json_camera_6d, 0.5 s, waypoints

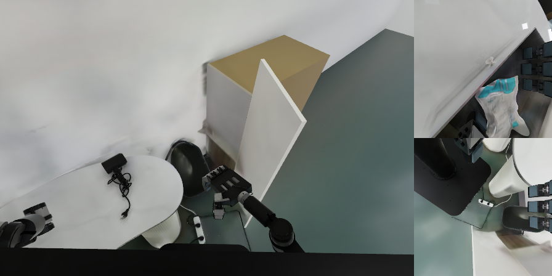R 46 273 807, 9 84 54, -7 54 -84, 114, tips -111 -40 144, -161 -173 131, -136 -196 130, -109 -214 123. L -862 498 777, -1 62 78, -41 71 -57, 101, tips -112 46 142, -149 161 135, -123 181 135, -97 200 127. Base. Camera 963, 2 -64 -77
{"right": {"position": [0.046, 0.273, 0.807], "rotation": [0.994, -0.036, -0.105, -0.069, 0.543, -0.837], "gripper": 0.114, "thumb": [-0.111, -0.040, 0.144], "index": [-0.161, -0.173, 0.131], "middle": [-0.136, -0.196, 0.130], "ring": [-0.109, -0.214, 0.123]}, "left": {"position": [-0.862, 0.498, 0.777], "rotation": [0.914, 0.323, -0.247, -0.406, 0.713, -0.571], "gripper": 0.101, "thumb": [-0.112, 0.046, 0.142], "index": [-0.149, 0.161, 0.135], "middle": [-0.123, 0.181, 0.135], "ring": [-0.097, 0.200, 0.127]}, "base": [0.000, 0.000, 0.000]}

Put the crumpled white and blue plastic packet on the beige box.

{"right": {"position": [0.047, 0.272, 0.807], "rotation": [0.994, -0.036, -0.106, -0.069, 0.544, -0.836], "gripper": 0.114, "thumb": [-0.112, -0.040, 0.144], "index": [-0.161, -0.173, 0.131], "middle": [-0.137, -0.196, 0.130], "ring": [-0.109, -0.214, 0.123]}, "left": {"position": [-0.863, 0.502, 0.780], "rotation": [0.914, 0.323, -0.247, -0.406, 0.713, -0.571], "gripper": 0.100, "thumb": [-0.112, 0.046, 0.142], "index": [-0.149, 0.161, 0.135], "middle": [-0.123, 0.181, 0.135], "ring": [-0.097, 0.200, 0.127]}, "base": [0.000, 0.000, 0.000]}
